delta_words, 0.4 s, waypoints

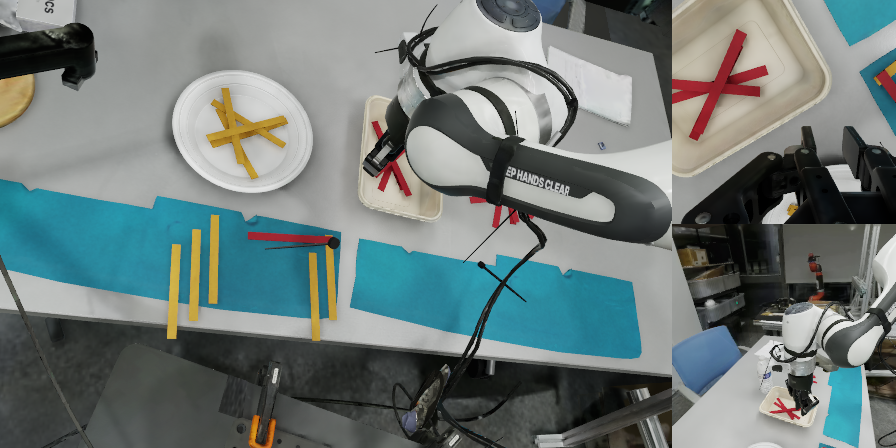R 307 728 429, 0 100 1, -61 1 -79, 27. Camera 865, 29 88 38, 95 -31 0

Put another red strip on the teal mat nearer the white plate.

R right 91 down 6 away 102 tipnear 1 cw 28 tipleft 1 close 1
